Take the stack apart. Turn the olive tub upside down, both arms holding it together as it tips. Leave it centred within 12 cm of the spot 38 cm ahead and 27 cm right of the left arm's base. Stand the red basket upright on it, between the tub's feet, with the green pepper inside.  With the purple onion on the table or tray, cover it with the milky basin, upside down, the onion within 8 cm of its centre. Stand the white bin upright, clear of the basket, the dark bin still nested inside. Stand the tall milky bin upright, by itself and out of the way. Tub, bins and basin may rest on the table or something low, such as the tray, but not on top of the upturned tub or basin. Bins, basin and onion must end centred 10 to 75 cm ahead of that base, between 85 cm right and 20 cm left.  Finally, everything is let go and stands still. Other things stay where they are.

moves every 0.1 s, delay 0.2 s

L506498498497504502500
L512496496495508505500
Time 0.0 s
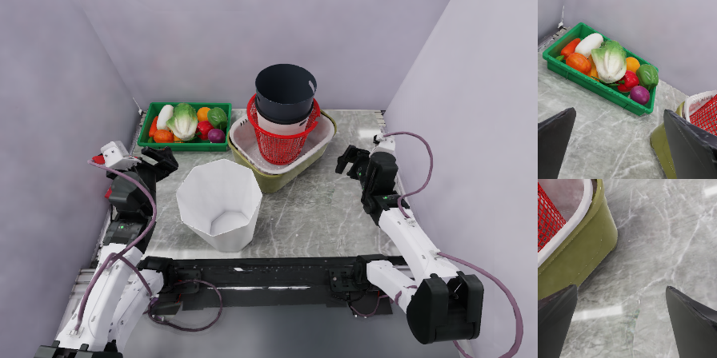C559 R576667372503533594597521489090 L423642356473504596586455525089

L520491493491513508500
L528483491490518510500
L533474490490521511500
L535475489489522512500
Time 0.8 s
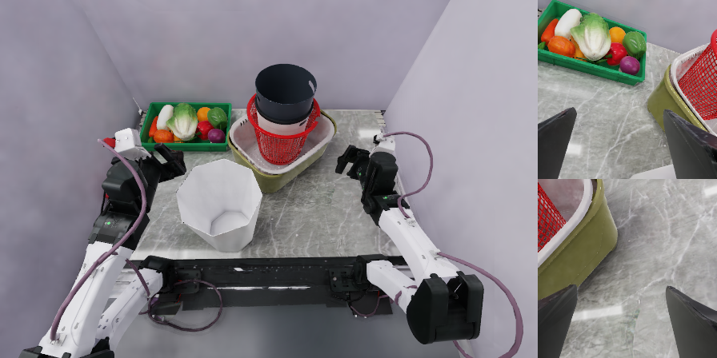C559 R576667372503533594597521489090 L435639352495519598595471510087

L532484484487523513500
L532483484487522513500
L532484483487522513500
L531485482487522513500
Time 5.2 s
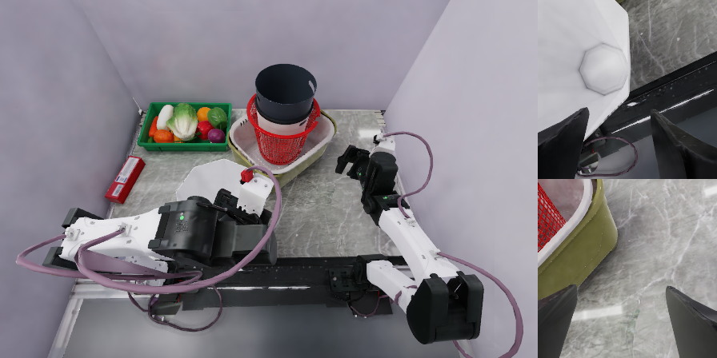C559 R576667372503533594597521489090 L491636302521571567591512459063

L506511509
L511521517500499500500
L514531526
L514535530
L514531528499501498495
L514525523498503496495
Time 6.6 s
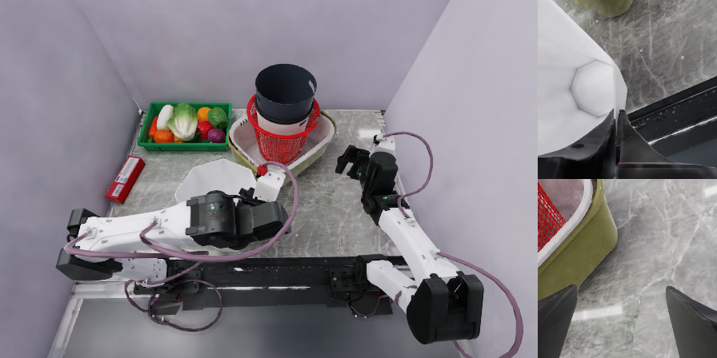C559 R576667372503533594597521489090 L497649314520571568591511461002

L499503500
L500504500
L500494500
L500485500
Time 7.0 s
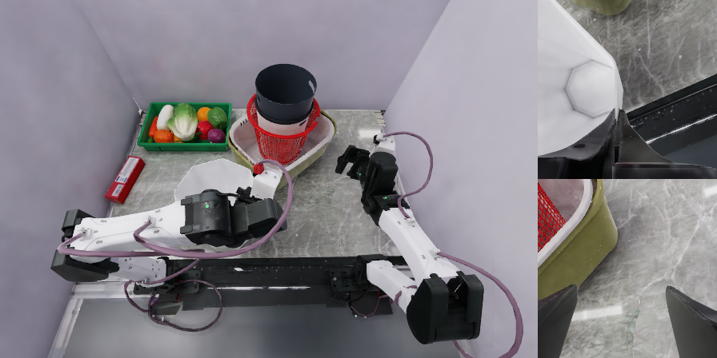C559 R576667372503533594597521489090 L496649314521571567591510461002

L500477500
L500469500
L498471502
L496478503503499500499
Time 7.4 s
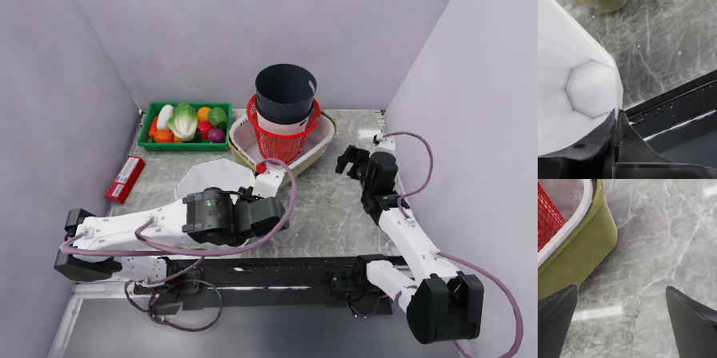C559 R576667372503533594597521489090 L497647313521573565591510459002

L495486503503499501499
L496489503503499501499
L497489503503499500499
L499488504503499500499
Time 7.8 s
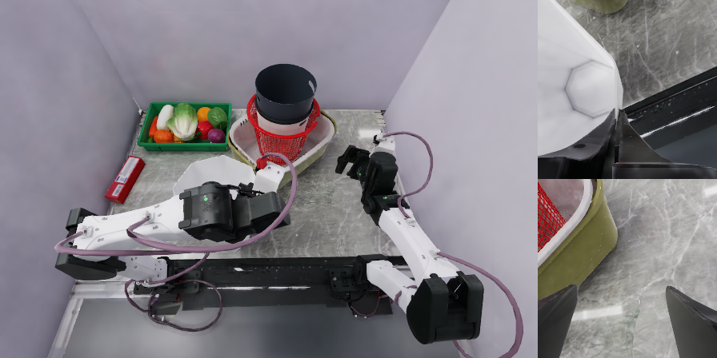C559 R576667372503533594597521489090 L497644313521573565591510459002

L499489504503499499499
L500491504503499499499
L499495503503499500499
L498497503503499501499
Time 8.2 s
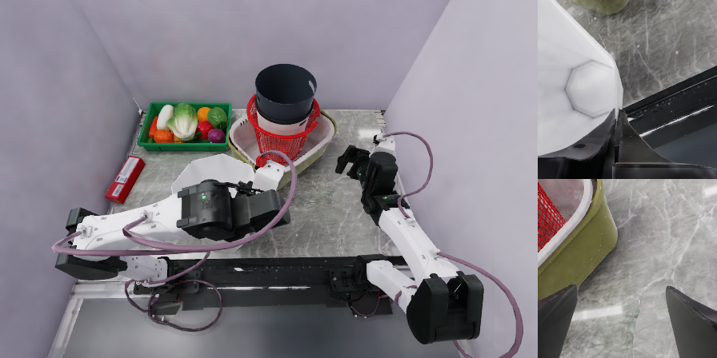C559 R576667372503533594597521489090 L497642313521573565591510459002

L499497503
L500499502
hold
hold
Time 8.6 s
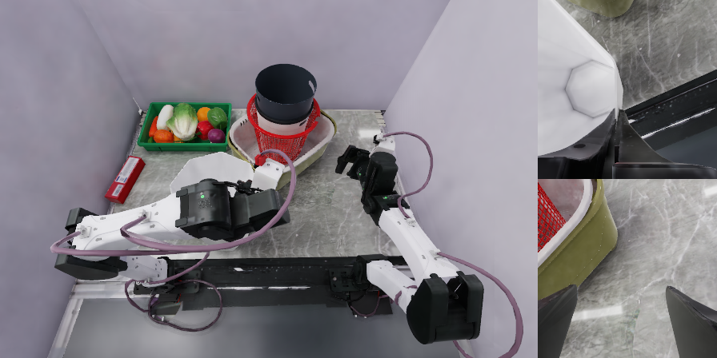C559 R576667372503533594597521489090 L496641314520572567591511460002

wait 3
L489500510500496499499
L477499520500492500499
L477499519500492500499
L468498523500491500499
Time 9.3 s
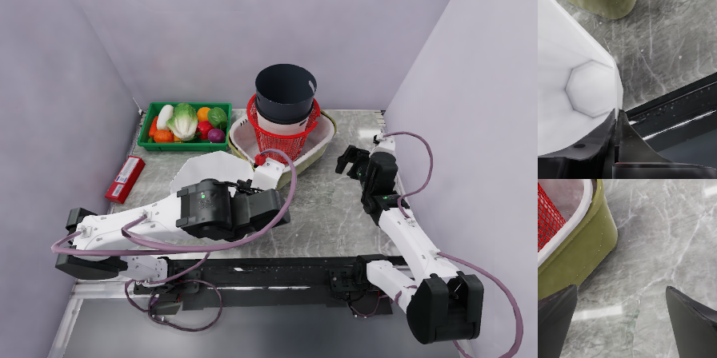C559 R576667372503533594597521489090 L495641316518571568592512463002

L464499522500491500499
L458500526499489500499
L466501520499491500499
L468502517498492500499
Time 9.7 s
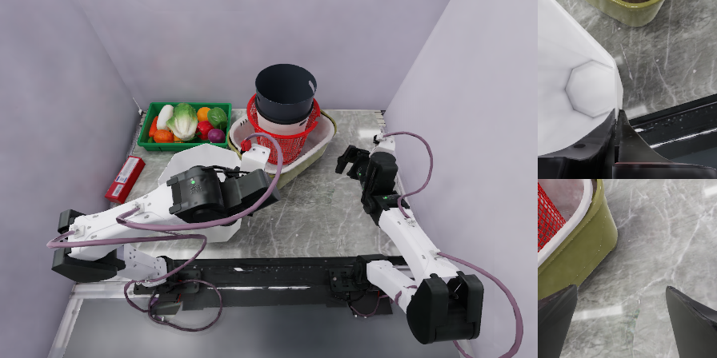C559 R576667372503533594597521489090 L486640325509570570596512475002

L468504515498492500499
L462505519497490500499
L467505515497492499499
L468504511498493498499
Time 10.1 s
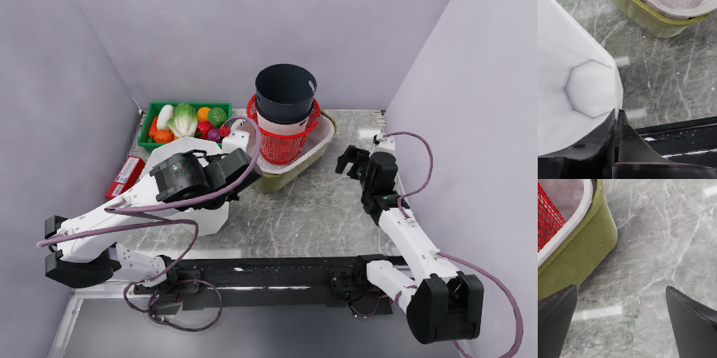C559 R576667372503533594597521489090 L476639332499570572598513488002

L468505509497494498499
L464506511497492497499
L470505509497493498499
L470506506498493498499
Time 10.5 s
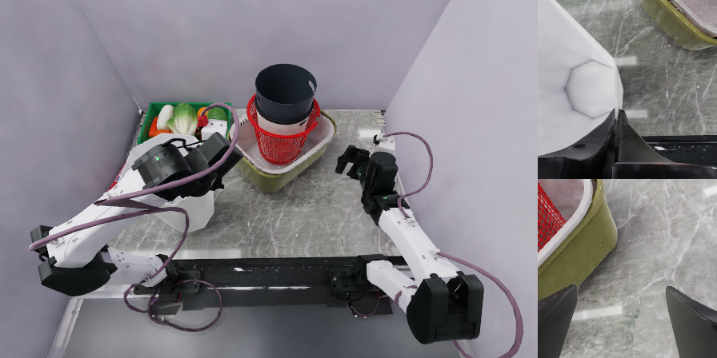C559 R576667372503533594597521489090 L465638337492570571599513498002

L470506505498494497499
L463507507498491497499
L468506505498493497499
L470505502499494497499
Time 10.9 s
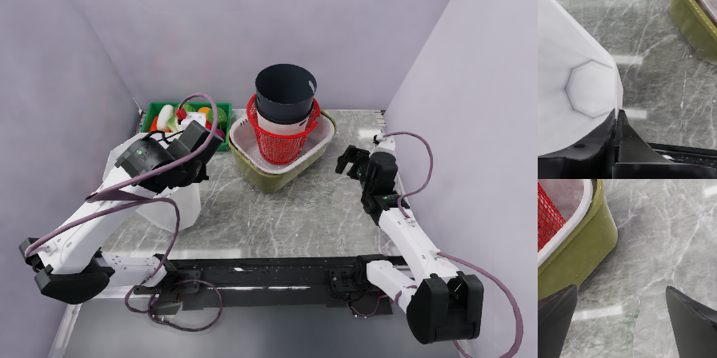C559 R576667372503533594597521489090 L452638341481570569598514513002

L471507501499494496499
L465508502499491496499
L471507501499493496499
L473506498500494496499
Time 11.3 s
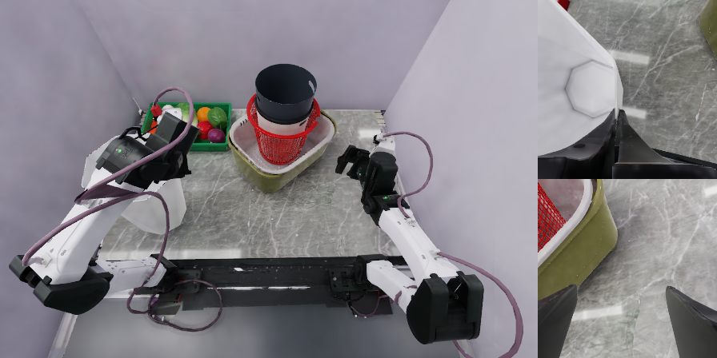C559 R576667372503533594597521489090 L441638342473570566596514524002

L472507497500494496499
L465508496500492495499
L473507497500494496499
L475507494501496496499
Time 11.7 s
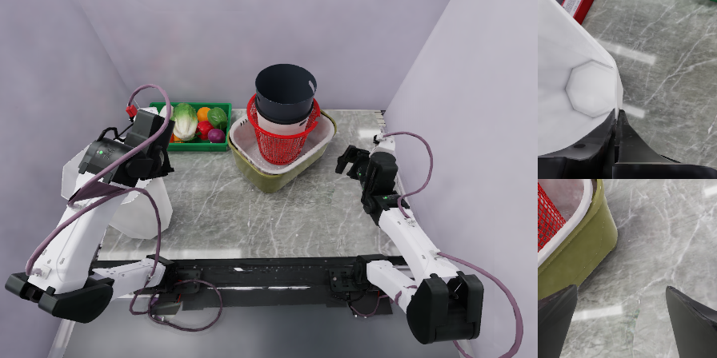C559 R576667372503533594597521489090 L426639341463571560591515538002

L476509493501497496499
L474510492502497495499
L472509487502497496499
L479508487503501497499
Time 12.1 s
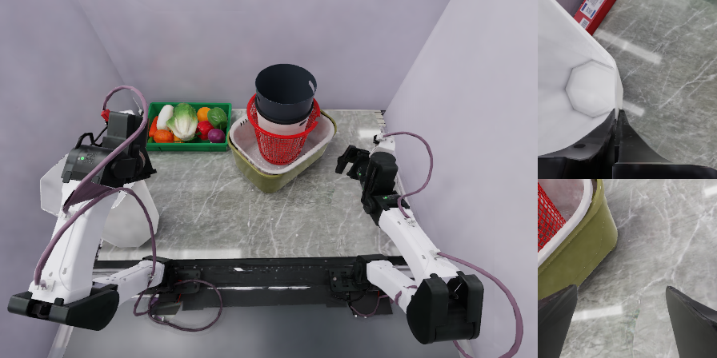C559 R576667372503533594597521489090 L415640337457572555586515548002

L485508490503504496499
L494507497504506496499
L498510503504507496499
L502513507504507497499
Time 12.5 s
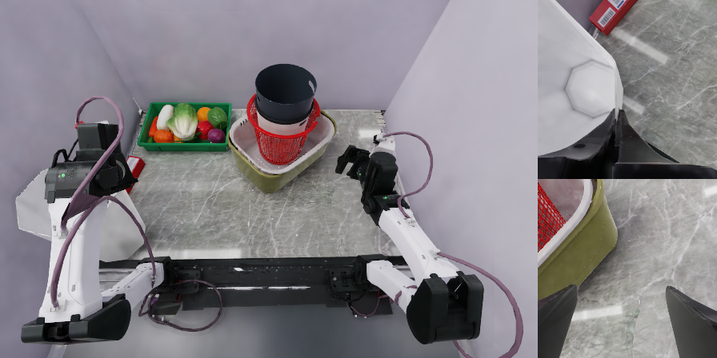C559 R576667372503533594597521489090 L407642330454572551583515554002

L501514508505506497499
L501511508505505497499
L502509510506505497499
L504508512507505497499
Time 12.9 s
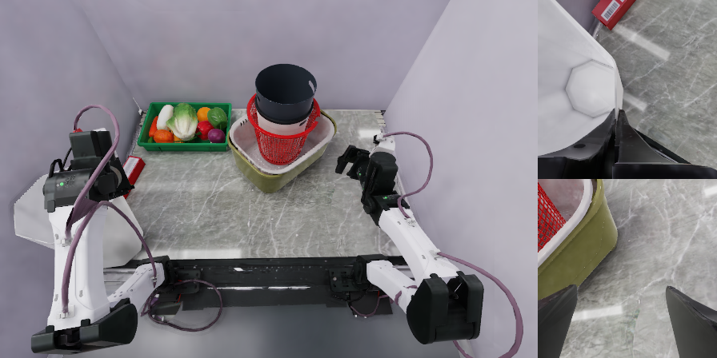C559 R576667372503533594597521489090 L405646328455574550584516552002

L506510514507505497499
L506510513507505497499
L505508513507504497499
L505505513507504497499
